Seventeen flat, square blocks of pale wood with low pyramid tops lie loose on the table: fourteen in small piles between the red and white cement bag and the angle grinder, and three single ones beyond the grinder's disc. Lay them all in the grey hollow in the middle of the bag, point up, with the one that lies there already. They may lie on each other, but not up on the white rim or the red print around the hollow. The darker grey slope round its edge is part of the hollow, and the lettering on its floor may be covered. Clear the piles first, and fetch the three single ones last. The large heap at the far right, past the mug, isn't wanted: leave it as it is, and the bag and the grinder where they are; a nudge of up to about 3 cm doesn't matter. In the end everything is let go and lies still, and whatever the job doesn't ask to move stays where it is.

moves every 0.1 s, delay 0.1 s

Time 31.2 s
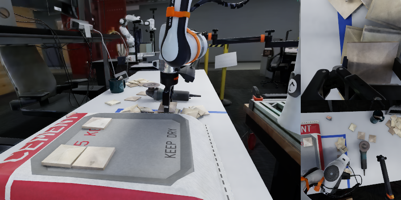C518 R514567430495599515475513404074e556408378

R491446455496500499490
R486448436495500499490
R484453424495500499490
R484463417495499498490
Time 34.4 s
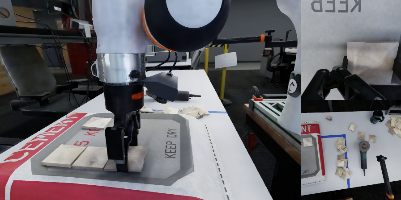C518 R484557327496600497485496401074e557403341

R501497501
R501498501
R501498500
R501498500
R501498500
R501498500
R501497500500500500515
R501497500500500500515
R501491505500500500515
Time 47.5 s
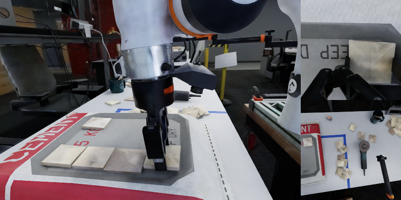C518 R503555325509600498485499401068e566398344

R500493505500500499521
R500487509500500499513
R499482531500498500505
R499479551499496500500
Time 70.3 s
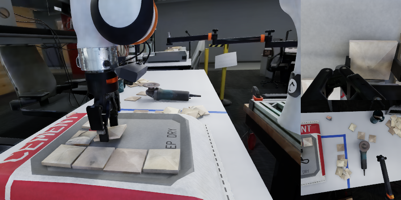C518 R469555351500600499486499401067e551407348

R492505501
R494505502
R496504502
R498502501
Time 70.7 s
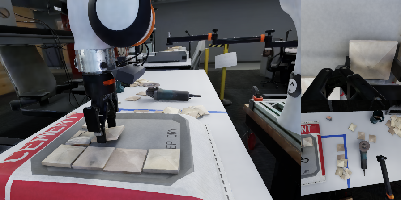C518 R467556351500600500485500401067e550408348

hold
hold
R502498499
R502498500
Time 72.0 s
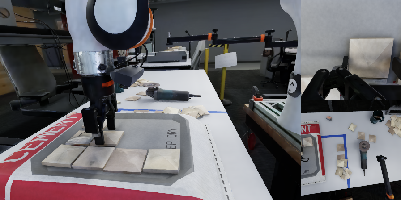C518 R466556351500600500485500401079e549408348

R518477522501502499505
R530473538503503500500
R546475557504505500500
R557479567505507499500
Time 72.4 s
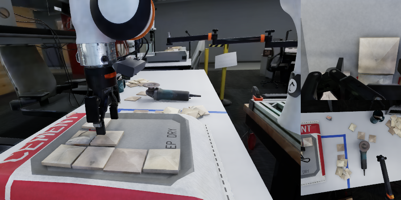C518 R469551358500600502484502401088e553405350

R563485571506508500500
R564490571507509500500
R562495569507509501500
R560498568507509502500
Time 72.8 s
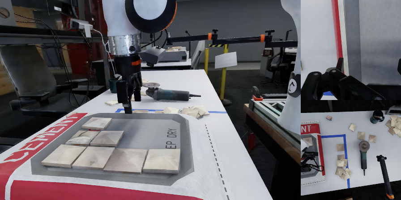C518 R485547381503600509476510403088e563399356

R558502567507509503500
R556505567506509503500
R552508563505508503500
R547510559505507503500
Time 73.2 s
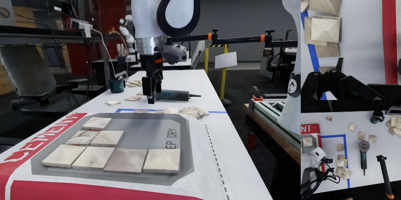C518 R503548403505598517467518407088e569397361

R538512550504505503500
R531514541504504503500
R519516529503502502500
R511517520
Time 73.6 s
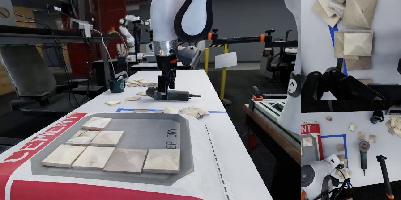C518 R515550419505598520461521410088e571397365

R504514512
R500511507
R498507506
R497505505
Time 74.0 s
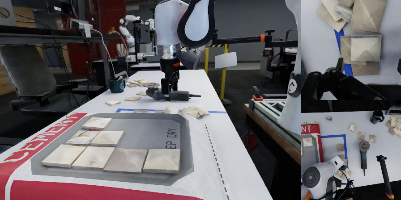C518 R518553421505598521460522411088e568398366

R497504505
R497504505
R498504505
R499503504
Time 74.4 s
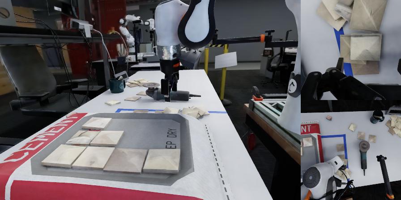C518 R517553422504598522460521411088e567399366

R500502504
R499500503
R499499502
hold
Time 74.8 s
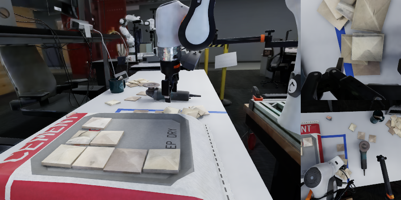C518 R518554423504597522461522410088e566399367

hold
hold
hold
hold
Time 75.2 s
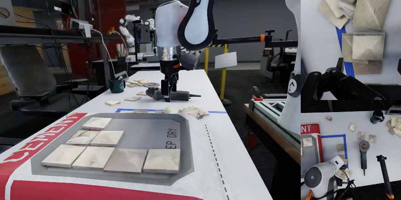C518 R517554423504597522461522411088e566399367

hold
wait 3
R501507500
R502514501499501501500
R503530503
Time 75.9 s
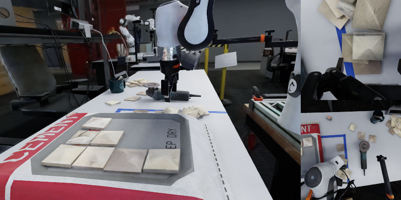C518 R517554423504597522461522411088e565400367

R504544506498501502500
R504549507
R503550509
R499539508
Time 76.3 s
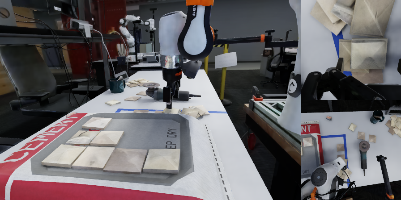C518 R519563424503598520459519411088e558404370

R496530506
R494518503
R494510502
R495504501
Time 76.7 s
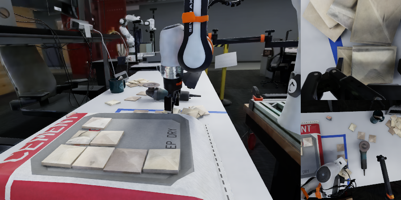C518 R520572426504598520460520411088e551411374

R496502500
R496502500
R497502499
R498502500
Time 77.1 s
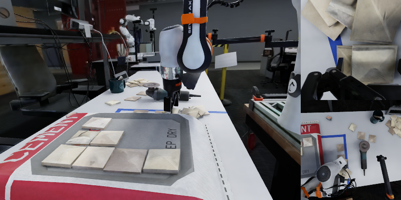C518 R519572426503598520460520411088e550411374

R499502500
hold
hold
hold
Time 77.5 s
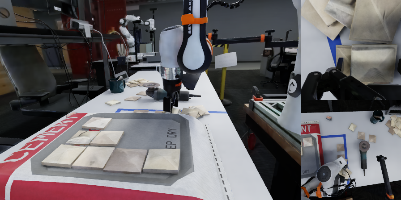C518 R519573426502598520459519411088e550412375

hold
hold
hold
R500499500500500500460
R500499500500500500460
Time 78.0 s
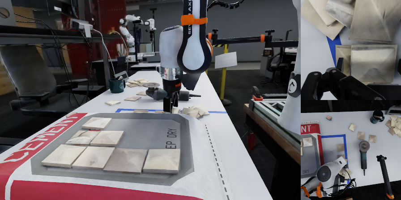C518 R519573426502598520459519411087e550412375

R500499500500500500462
R500499500500500500471
R500499499500500500478
R500500499500500500478
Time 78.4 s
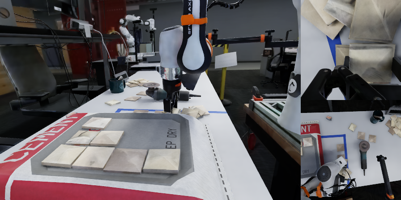C518 R519573426502598520459519411070e550412375

R500500499500500500478
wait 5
R500499499
R500493499
R500487499
R498471495
R497456491499499500490
R494440474497497498490
R491428459495495497490
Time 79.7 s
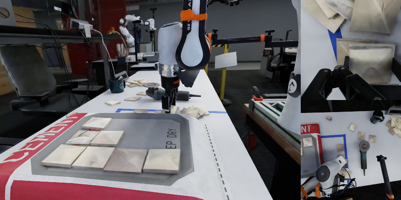C518 R516568426501598521460519411070e553409373

R485429438493493496490
R482434424492492497490
R480449414491492496490
R478462409491493496490
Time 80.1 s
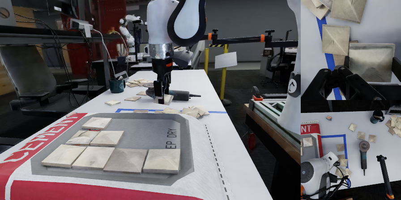C518 R508551411502599516467516407070e568398365

R476477408491493495490
R474487409491493495490
R472497412491494494490
R469504415492494494490
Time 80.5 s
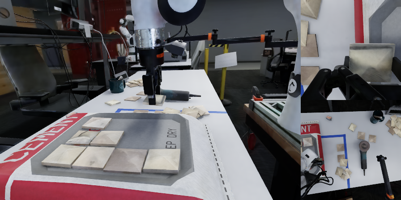C518 R499544383503600507476508403070e575395358

R468513422493494494490
R469522427494494494490
R474529442496496494490
R478533454497497495490
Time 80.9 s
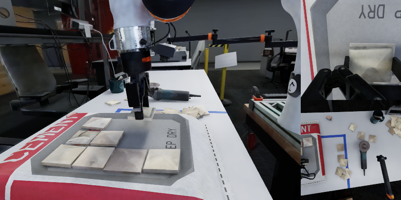C518 R490546358505600501483501401070e569397353

R484531473498499496490
R488527485499501497490
R491518495
R493510498
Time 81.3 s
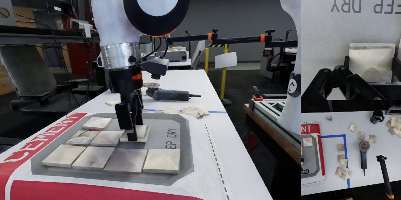C518 R487554349509600499486500401070e559401350

R495503499
R496500499
R496499499
R497499499
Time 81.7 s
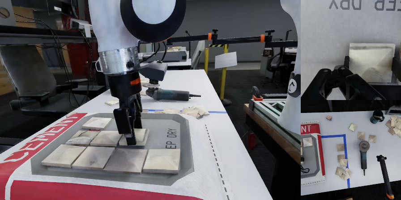C518 R486556349509600499486500401070e557403349

R498499499
R499500499
hold
hold
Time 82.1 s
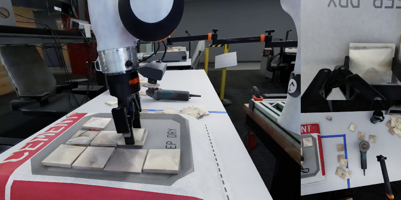C518 R485556348509600498485500401070e557403349

hold
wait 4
R500499501500500500519
R500499501500500500519
R502492505500500500519
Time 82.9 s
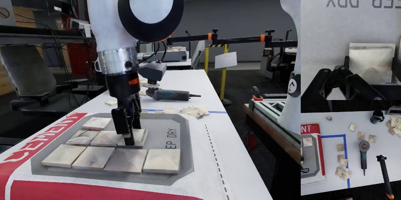C518 R485556348509600498484500401073e557403349

R504486508500500500512
R513479527500501500500
R522473544500502500500
R534473566500503501500
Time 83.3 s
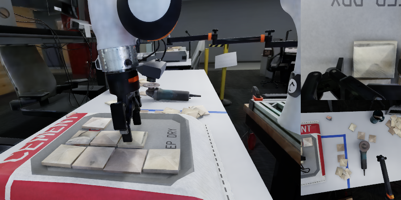C518 R485554352509600499482500402088e558402350

R544476580500503502500
R550482587501503503500
R552487588501503503500
R550493585501503505500
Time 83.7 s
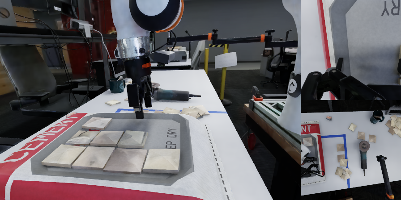C518 R494550375508600498475500403088e565398357

R547497583502503505500
R545502582502503506500
R543505582502503505500
R540508578502503505500
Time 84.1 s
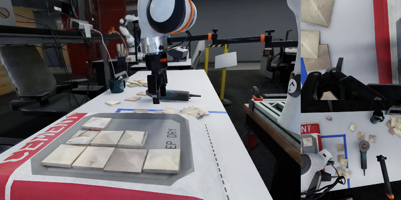C518 R507549402505600499467501406088e570397364

R537512574502502505500
R530516563502501504500
R524519554501500503500
R515519539
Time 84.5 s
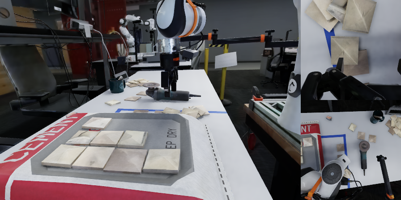C518 R518552423501600499462500408088e570398370

R508519527
R501515515502497501500
R498510507502497501500
R497506503502497501500
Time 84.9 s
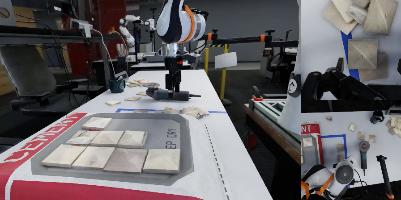C518 R522556431501600499461500408088e566401374

R497503503501497502500
R498501503501498502500
R499501503501498502500
R500501502
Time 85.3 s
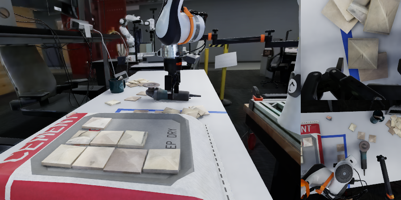C518 R521556431501600500461500408088e565402375

R501501501
hold
hold
hold
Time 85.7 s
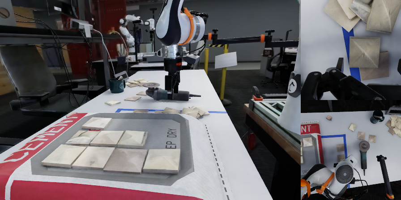C518 R521557432500600500463500407088e565402375

hold
hold
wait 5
R500506500
R501513500
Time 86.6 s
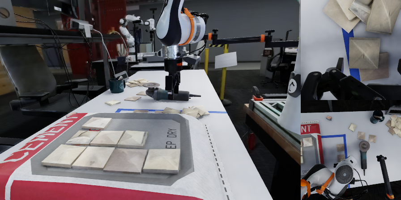C518 R521557432500600500463500407088e565402376

R502529500
R503543501
R503549502
R502549503
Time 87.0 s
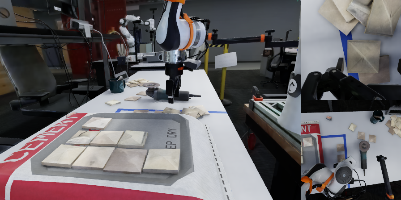C518 R522563430499600500462500407088e562405378

R498539505
R495530506
R493518507
R493510507
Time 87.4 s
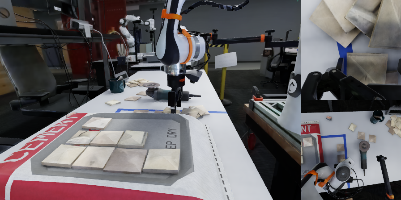C518 R523574430500600501462501407088e556411384

R493505506
R494503505
R495502504
R496503503
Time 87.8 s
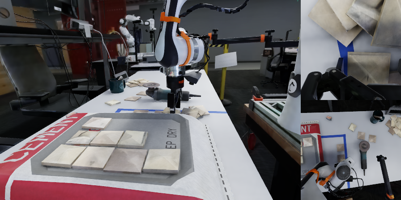C518 R522575431500600501462501407088e555413385

R498503502
R499502501
hold
hold
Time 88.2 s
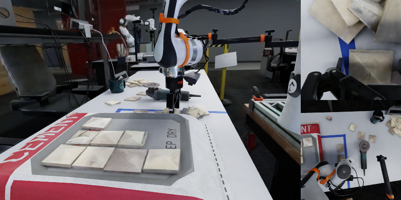C518 R521575432500600501463501407088e554413385

hold
hold
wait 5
R501499499499501499460
R500499499499501499460
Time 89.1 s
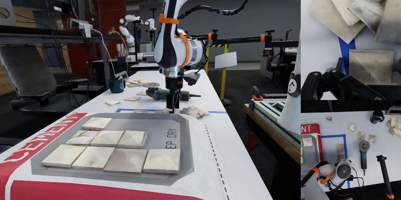C518 R521576432500600501463500407087e554414386

R500498500499501500462
R500498501500501500471
R501492500500501500480
R501486499500500500480
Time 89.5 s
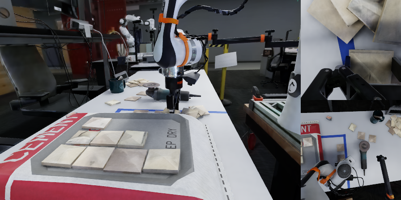C518 R521576431500600500463500407068e554413385

R500471494500500500480
R498457487
R496444467501497500490
R494435448501496499490
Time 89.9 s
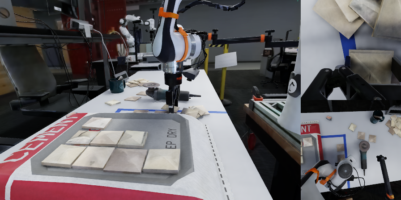C518 R520570432500600499463499407068e557409381

R493437426501495500490
R492443411500494500490
R493455402500493501490
R495465400500493501490
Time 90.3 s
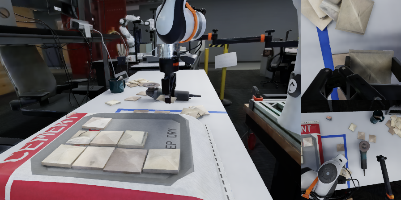C518 R515554414501600500469500405068e568399368

R495476401500493501490
R493483401500493501490
R491492402501493501490
R490498403501493500490
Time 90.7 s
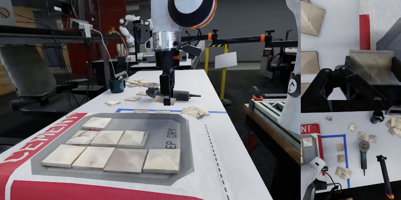C518 R511546385501600499477499403068e580393360

R490506409501494500490
R490513415502495500490
R491520431502497501490
R491528444501498501490
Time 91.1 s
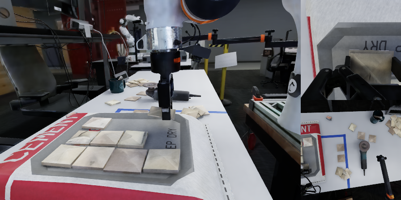C518 R508547357501600499484500401068e581393355

R491530465
R491530479
R491523490
R492516494
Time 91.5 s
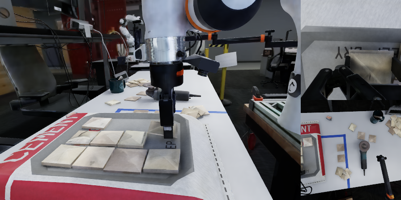C518 R508553347502600500486500401068e574394351

R493510494
R493506494
R494505494
R494505494
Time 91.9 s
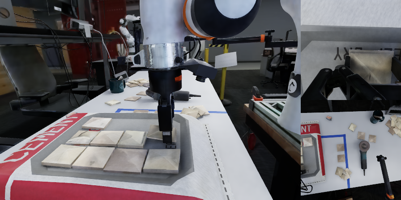C518 R507555347502600500486500401068e571396351

R496505494
R498504496
R499503498
hold
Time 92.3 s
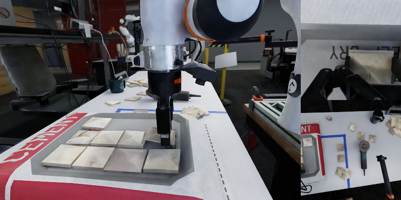C518 R506556345501600500485500401068e570396350

hold
hold
hold
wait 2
R501498500500500500521
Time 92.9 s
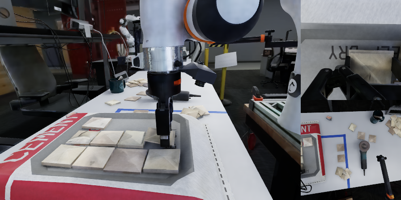C518 R506556345500600500485500401068e569397350

R501498500500500500521
R502491504500500500521
R503485507500500500514
R511478526501492499505
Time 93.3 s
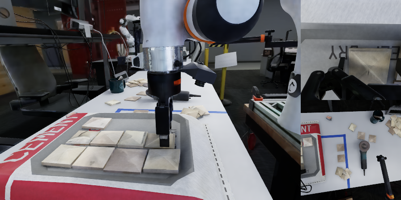C518 R506556345500600500485500401086e570396350

R520473546501485498500
R532476569501473497500
R541480585502464497500
R546487591502456496500
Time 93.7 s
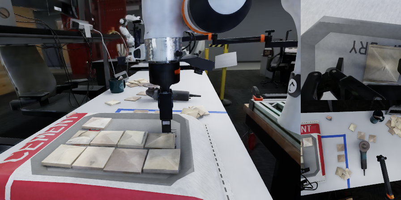C518 R508551357500600501499501400088e575394354

R548493590502452495500
R547498587502450495500
R546502585502449495500
R543506580501453495500
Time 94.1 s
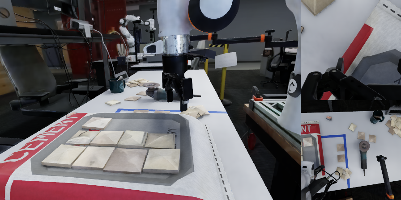C518 R519550384503600504542502409088e582393361

R539509576501456496500
R531511565501464497500
R525514557502471497500
R517514543502479497500
